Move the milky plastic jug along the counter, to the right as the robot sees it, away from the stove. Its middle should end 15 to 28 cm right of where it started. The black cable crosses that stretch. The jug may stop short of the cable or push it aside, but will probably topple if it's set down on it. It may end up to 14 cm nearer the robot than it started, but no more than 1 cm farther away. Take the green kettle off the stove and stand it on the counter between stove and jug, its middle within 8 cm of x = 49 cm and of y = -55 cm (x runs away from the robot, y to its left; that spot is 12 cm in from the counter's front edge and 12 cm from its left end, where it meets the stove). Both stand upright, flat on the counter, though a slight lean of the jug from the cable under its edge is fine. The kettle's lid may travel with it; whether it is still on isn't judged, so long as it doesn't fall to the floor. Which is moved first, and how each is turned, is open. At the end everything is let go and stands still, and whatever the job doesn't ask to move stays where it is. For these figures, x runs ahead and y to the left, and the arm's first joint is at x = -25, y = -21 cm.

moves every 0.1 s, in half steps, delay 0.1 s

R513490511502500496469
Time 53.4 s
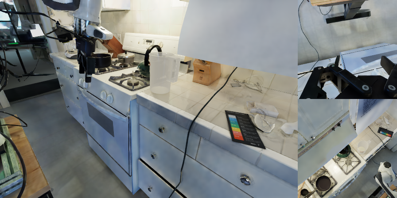C528 R434557393478598498443489582088e344450353

R527480520503500492469
R551462540507500484471
R572446558510500479482
R589434575512502475492
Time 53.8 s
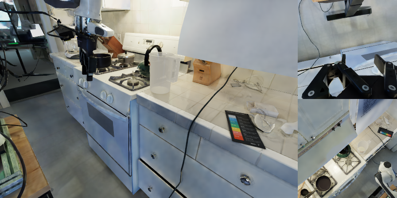C528 R439554396484599500442490581057e344450353

R598428584514502473500
R596432581512502475500
R590440577512504477500
R583448570510504479500
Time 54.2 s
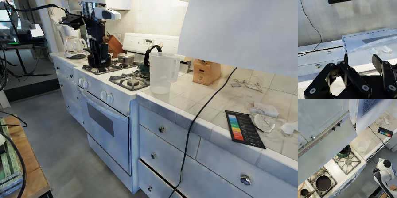C528 R451543407497600507441493580057e346450355

R579454568509504481500
R579456568509504481500
R579456568511504481500
R581458570511504481500
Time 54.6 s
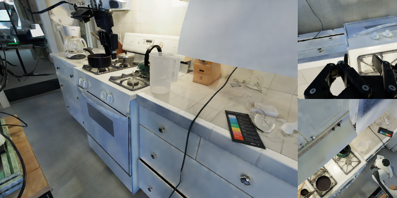C528 R462537415508599511440496580057e349450358

R581460572511502481500
R581462572511502481500
R581466574511502481500
R582468576512504479500
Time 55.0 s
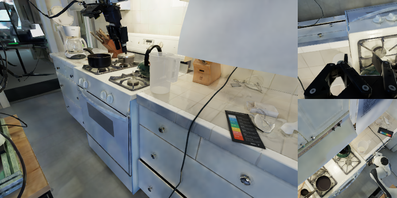C528 R472531424518597516440498580057e353451361

R582470576509504481500
R582476578509504481500
R584478581511502481500
R582482578511502481500
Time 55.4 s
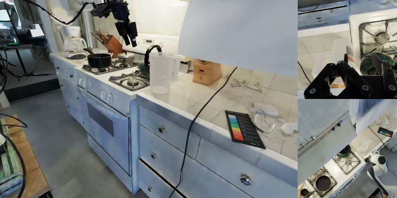C528 R483527433528594520440501580057e358453366

R562488559509502487500
R554492552507502488500
R549492548507502488500
R547492546509502489500
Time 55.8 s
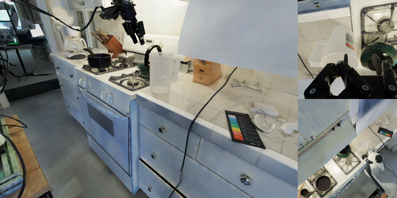C528 R491527440535591523440503580057e362455370

R541492543509502491500
R535494539507502492500
R526494530506502494500
R524494528504502494500
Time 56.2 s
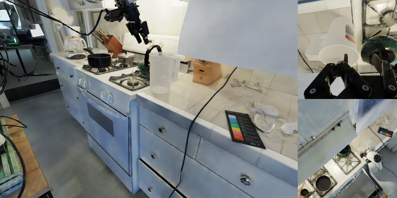C528 R495527444539589525440504580057e365456373

R522494526506502496500
R522494526506502494500
R522494528506502494500
R522496528504502494500
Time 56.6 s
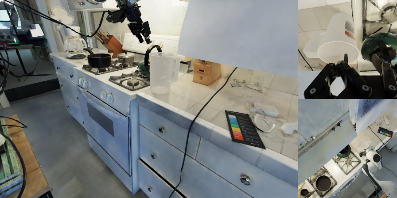C528 R497527447541588526441504580057e366457374

R518496523504502496500
R515496519
R513494515
R511492513
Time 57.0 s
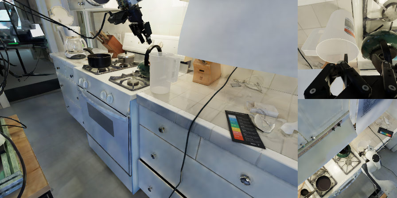C528 R498527448541587526441504580057e367458375

R509492513
R507494511
R505498508
R504500504
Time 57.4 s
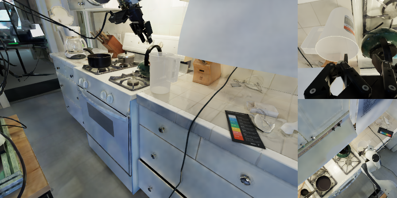C528 R499526449542587527441504581057e368458376

hold
hold
hold
hold
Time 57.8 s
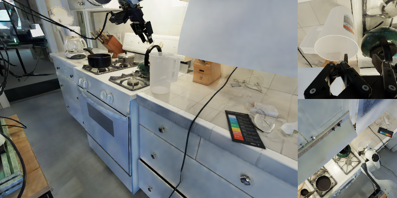C528 R500527450542587527441503581057e369459377

R504516506
R511530513
R522554524
R528568528
R528564526
R528556522
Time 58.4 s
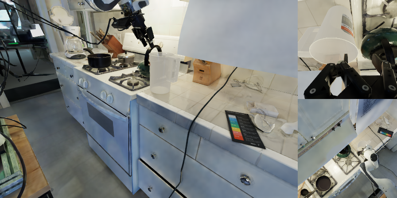C528 R502536453542587527442503581057e372461380

R527544518
R525532516
R521526512
R517522509
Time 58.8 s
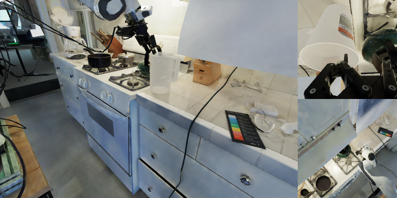C528 R505541456542587527442503581057e375464383

R514514505
R512512505
R512512503
R512514503
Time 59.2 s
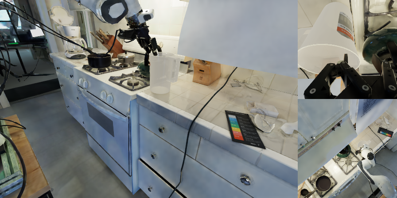C528 R506544457542587526442503582057e377466384

R512516503
R510512503
R508508503
R506502500
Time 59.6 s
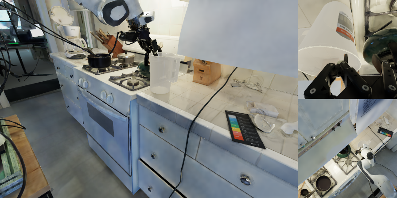C528 R507546457542587526442503582057e378467385

R504500498
R504498498
hold
hold
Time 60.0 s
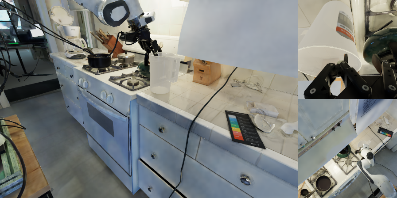C528 R508546457542587527442503582057e379467385

hold
hold
hold
hold
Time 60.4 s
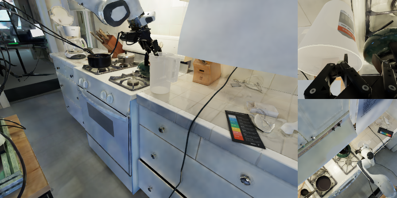C528 R508546457542587527441503581057e379467385

hold
R498500500500500500460
R500500500500500500460
R500500500500500500460
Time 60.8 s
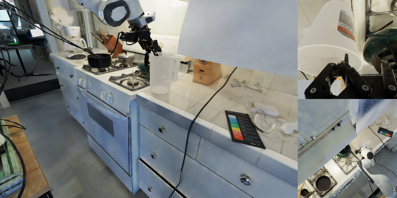C528 R508546457542587527441503581045e379467385

R500500500500500500460
R500500500500500500465
R498500500500500500475
R498500500500500500485
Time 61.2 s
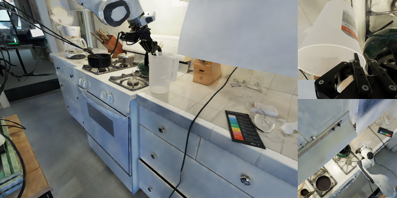C528 R508546457542587527441503581007e379467385

R498500500500500500493
R498500500500500500493
R498500500500500500493
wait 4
R500488496
R502476494
R505464492
R507452490
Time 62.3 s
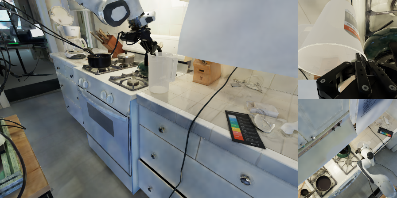C528 R508545457543586527441504581007e379467385

R505458490
R499468488
R495478490
R493484489
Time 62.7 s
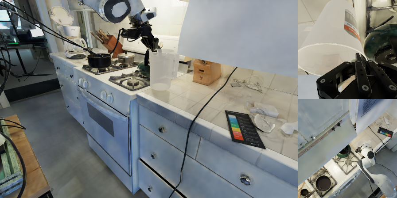C528 R510541457543586528441503581007e379467384

R493486489
R493486489
R495486490
R497490492
